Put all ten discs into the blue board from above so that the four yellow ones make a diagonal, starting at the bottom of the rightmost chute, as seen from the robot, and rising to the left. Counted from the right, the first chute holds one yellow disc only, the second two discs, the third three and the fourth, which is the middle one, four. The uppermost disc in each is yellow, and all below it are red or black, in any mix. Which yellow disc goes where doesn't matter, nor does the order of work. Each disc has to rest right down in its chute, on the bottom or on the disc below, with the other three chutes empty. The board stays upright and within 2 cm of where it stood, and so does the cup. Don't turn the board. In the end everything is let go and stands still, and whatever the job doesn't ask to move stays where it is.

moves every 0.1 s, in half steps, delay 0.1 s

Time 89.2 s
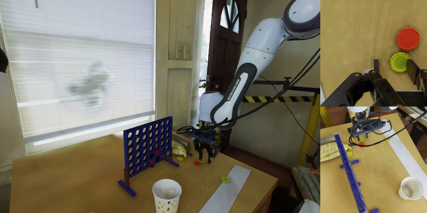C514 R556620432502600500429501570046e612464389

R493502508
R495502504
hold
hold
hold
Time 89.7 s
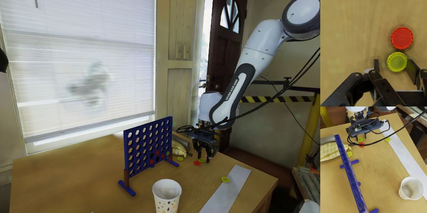C514 R555620433500600500428500570046e612465390

hold
R496502501
R491502504
R488504507
R492504506
R495502504
R498498504
R500494503
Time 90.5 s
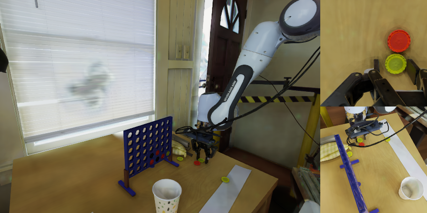C514 R553621434499600500428500570046e611467391

R500494503
R501494502
R501494502
R503494500
R504496499
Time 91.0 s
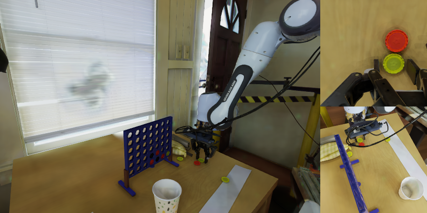C514 R553621434499600500428499570046e611467391

R504496499
R504496499
R504496499
R503494500
R503494500
R503494500
R502496499
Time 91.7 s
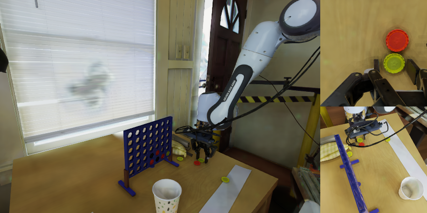C514 R553621434500600500428500570046e611466391

hold
hold
hold
hold
R502500499502502499460
R502498499502502499460
